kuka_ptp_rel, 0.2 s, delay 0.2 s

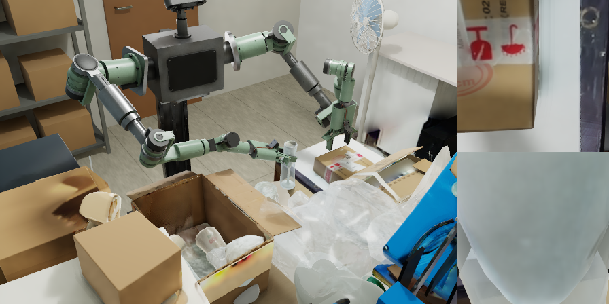R joints -27 99 6 -74 21 18 43, 308 300 161, 11 92 -38, 99 -11 1, 46. L joints 44 70 -82 -111 -55 142 -54, 405 459 212, -1 1 -100, 0 -100 -1, 75. Camera 1492 -620 1188, -73 39 -56, 47 88 0

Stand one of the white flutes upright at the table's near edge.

R: PTP_REL {A1 -0.07, A2 0.05, A3 0.00, A4 0.05, A5 -0.07, A6 0.00, A7 -0.01}
R: GRIP(35.2)
